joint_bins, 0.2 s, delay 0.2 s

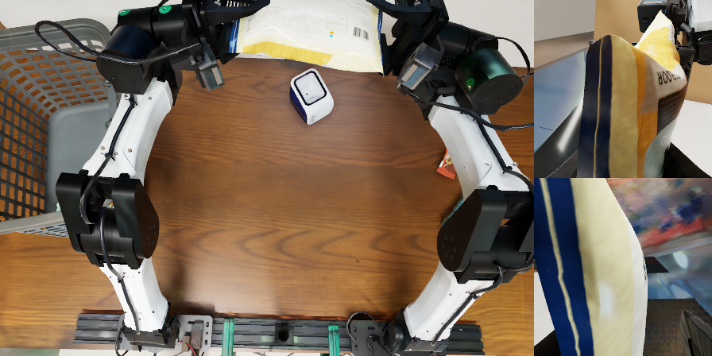R joints 0 118 101 88 -76 -10, 430 -79 480, 7 97 22, 12 -23 97, 59. L joints -4 120 107 85 80 11, 424 57 481, 0 -99 16, -12 -16 -98, 36. Camera 69 44 819, 35 0 -94, 3 -100 1

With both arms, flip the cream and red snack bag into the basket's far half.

129 127 127 127 129 126 158 128 128 128 128 128 128 0
